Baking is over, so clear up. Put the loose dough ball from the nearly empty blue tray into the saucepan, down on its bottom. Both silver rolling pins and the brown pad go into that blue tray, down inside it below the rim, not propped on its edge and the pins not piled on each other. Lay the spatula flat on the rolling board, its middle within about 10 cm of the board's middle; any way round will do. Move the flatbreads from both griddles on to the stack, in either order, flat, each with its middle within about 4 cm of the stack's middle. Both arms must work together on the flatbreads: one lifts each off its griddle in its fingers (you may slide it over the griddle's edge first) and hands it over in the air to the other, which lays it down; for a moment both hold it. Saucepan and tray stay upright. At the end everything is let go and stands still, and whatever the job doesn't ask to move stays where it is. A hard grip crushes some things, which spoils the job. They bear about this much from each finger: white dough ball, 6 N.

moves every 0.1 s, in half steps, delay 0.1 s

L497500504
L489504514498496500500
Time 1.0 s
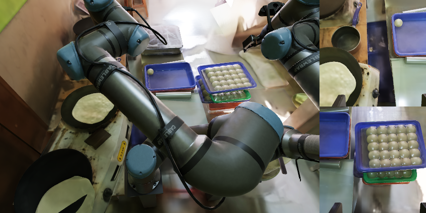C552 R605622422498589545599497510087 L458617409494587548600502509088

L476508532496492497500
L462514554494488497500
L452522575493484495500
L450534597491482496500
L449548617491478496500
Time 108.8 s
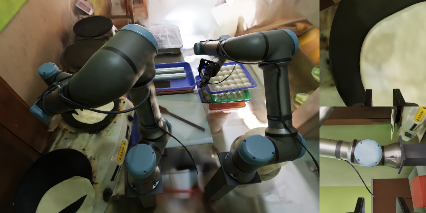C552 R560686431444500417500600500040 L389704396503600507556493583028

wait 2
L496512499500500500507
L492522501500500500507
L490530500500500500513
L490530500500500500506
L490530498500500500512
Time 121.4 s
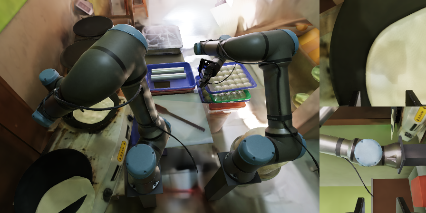C552 R560686432444500417500600500040 L386712396502600507556493583057

L492528499
L496526499
L498526500
L505518505
L508512512
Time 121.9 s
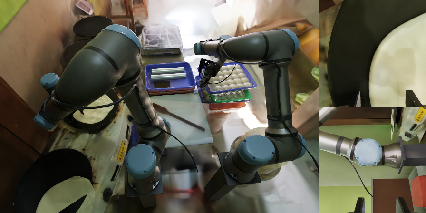C552 R560686432444500417500600500040 L384718396502600507556493583057

L515506521
L516506525
L517502527
L516502525
L516500525
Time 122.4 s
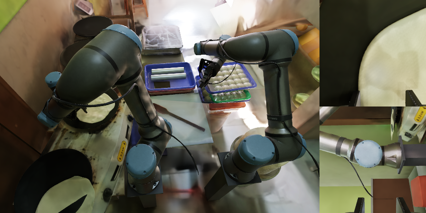C552 R560686432444500417500600500040 L388719400502600507556493583057

L516502525
L516502527
L516502527
L516500527
L517500527
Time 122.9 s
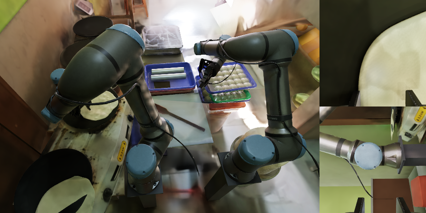C552 R560686432444500417500600500040 L392719406502600507556493583057

L518502526
L518502526
L516502525
L516502527
L516502527
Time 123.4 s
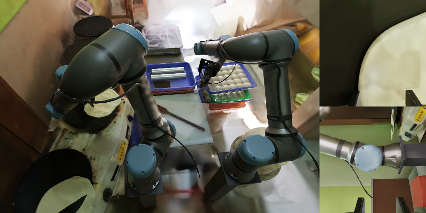C552 R560686432444500417500600500040 L395719411502600507556493583057

L517502527
L516502525
L516502525
L511502518
L509502516
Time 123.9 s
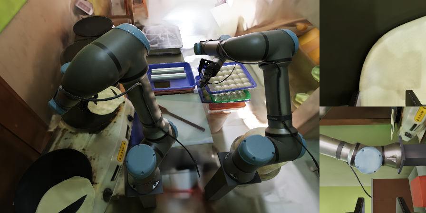C552 R560686432444500417500600500040 L399720416502600507556493583057

L509500516
L511500518
L508500512
L506500509
L506498509
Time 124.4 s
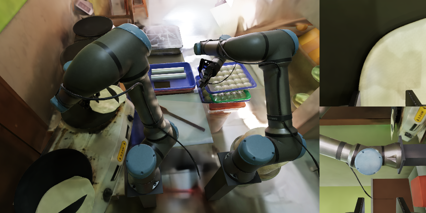C552 R560686432444500417500600500040 L401720419502600507556493583057

L508496512
L505488509493502503500
L503478505488502508500
L501470504481504517500
L503470505476504520500
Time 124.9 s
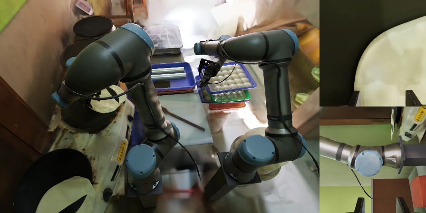C552 R560686432444500417500600500040 L402717421499600503557498582057

L501480504483504515500
L500490502493502507500
hold
hold
hold
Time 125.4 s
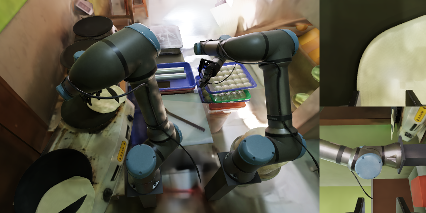C552 R560686432444500417500600500040 L402714421491599494558510581057

L502500502
L503502507494498499500
L504502513486496498500
L507504519476494498500
L510502524470492499500
L515500529465492502500
L518494534461494503500
